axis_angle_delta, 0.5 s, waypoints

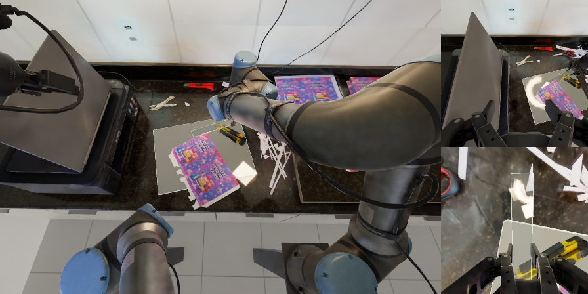R 578 -53 22, -12 7 -99, -90 -44 8, 35. L 378 361 428, 47 -3 -88, 0 -100 3, 88. Camera 77 -9 771, 44 0 -90, 2 -100 0

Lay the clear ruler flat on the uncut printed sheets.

right position: 0.1 -0.1 1.1; rotation: -0.41 -0.91 0.01 0.9; gripper: 0.0
